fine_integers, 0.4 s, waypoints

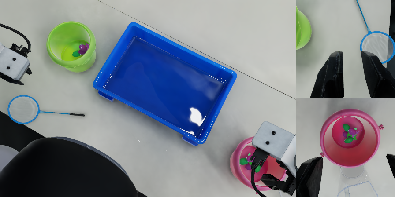R 237 -259 163, 1 11 -99, 99 -16 -1, 79. L 178 307 109, -3 -39 -92, -100 5 0, 25. Camera 111 -44 744, 22 11 -97, 44 -90 0
23722,-25936,16329,-23348,-19779,-1260,7897,17772,30664,10938,19394,-20468,3916,2468

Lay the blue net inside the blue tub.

23736,-25948,16343,-23349,-19784,-1266,7960,8774,32303,8146,13796,-24115,3027,2536
